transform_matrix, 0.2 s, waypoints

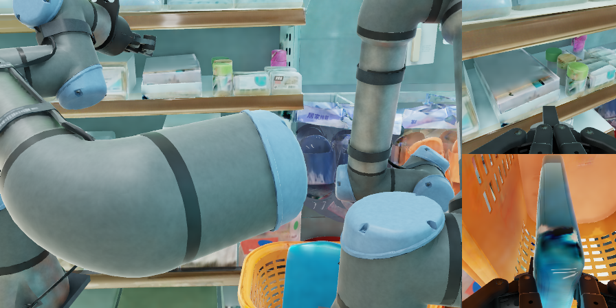R 435 -255 734, -9 53 -84, -100 -4 8, 31. L 377 184 1217, 92 -18 -35, -19 -98 0, 0. Camera -553 -192 1367, 91 19 -36, 21 -98 0
right matrix: -0.011 -0.996 -0.088 0.435 -0.845 -0.037 0.533 -0.255 -0.534 0.080 -0.841 0.734; gripper: 0.031
left matrix: 0.348 -0.194 0.917 0.377 -0.067 -0.981 -0.182 0.184 0.935 0.002 -0.354 1.217; gripper: 0.000

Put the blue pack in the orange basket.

right matrix: -0.012 -0.996 -0.089 0.435 -0.845 -0.038 0.533 -0.255 -0.534 0.082 -0.841 0.731; gripper: 0.013
left matrix: 0.347 -0.194 0.917 0.378 -0.068 -0.981 -0.182 0.184 0.935 0.001 -0.354 1.217
